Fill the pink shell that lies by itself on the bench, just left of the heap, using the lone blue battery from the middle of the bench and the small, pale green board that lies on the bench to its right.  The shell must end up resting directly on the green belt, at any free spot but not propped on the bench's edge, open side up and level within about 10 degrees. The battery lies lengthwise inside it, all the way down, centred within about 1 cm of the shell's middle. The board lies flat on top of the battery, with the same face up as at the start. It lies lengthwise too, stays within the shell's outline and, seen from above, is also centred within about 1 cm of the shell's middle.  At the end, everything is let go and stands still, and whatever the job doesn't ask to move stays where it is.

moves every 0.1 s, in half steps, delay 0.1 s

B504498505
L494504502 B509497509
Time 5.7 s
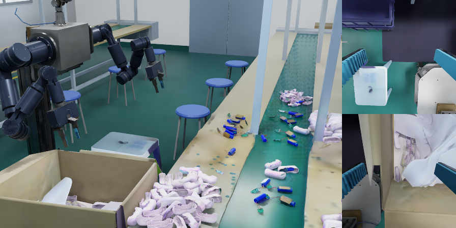C521 R389685644525596489468498405092e331663631 L480683843526596493468502405092e431663879 E500539

L494506502 B514495513
L498504501 B517493515
B518492516
B519492517
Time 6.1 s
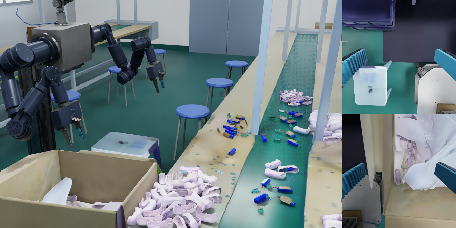C521 R394685644525596490470498405092e337663630 L481683844527596493470502405092e432663880 E500539

B519492517
B519492517
B519492517
B518492517
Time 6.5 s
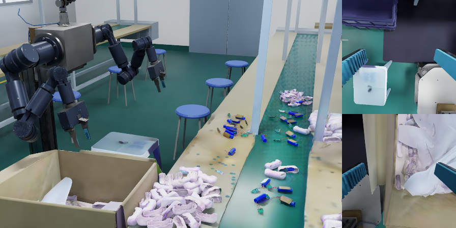C521 R401685643526596491472498404092e344663627 L483683846527596494473502404092e432663880 E500539

B518492517
B518492517
B519492517
B519492517
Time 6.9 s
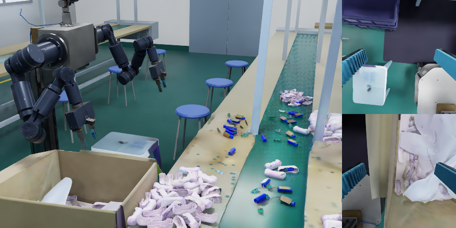C521 R410685642526596492476498403092e354663624 L485683848527596495476502403092e433663879 E500539

B519492517
B519492517
B518492517
B518492517
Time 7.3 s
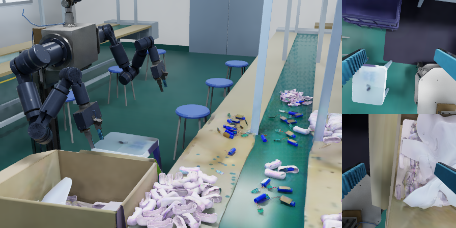C521 R418685641526596492479498402092e362663622 L486683849527596496479501402092e433663879 E500539

B518492517
B519492517
B519492517
B519492517
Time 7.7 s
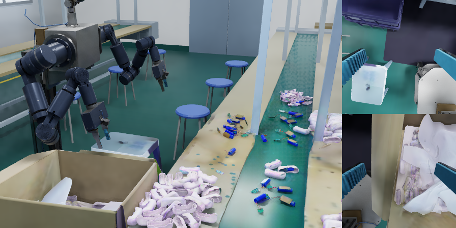C521 R426685641526596493482498402092e371663620 L488683851527596497482501402092e434663880 E500539

B519492517
B518492517
B518492517
B518492517
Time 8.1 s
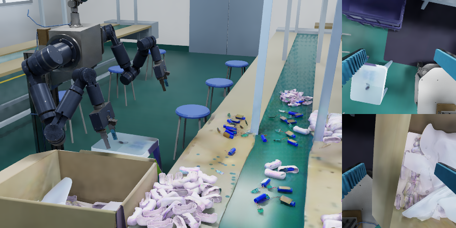C521 R435685641527596494485498401092e380663618 L489683853527596497485501401092e435663880 E500539

B518492517
B519492517
B519492517
B519492517
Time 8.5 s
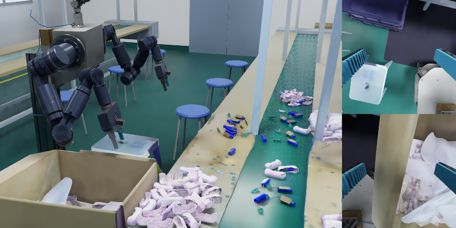C521 R441685641527596495488498401092e387663616 L490683854527596498488501401092e435663880 E500539

B518492517
B518492517
B518492517
B518492517
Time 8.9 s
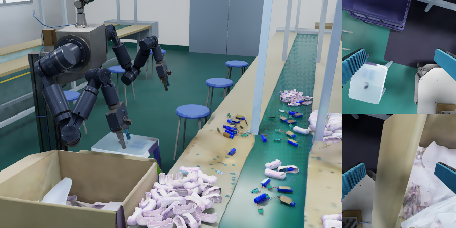C521 R451685641527596496491498400092e397663615 L492683856527596499492501400092e436663880 E500539

B518492517
B518492517
B518492518
B518492517
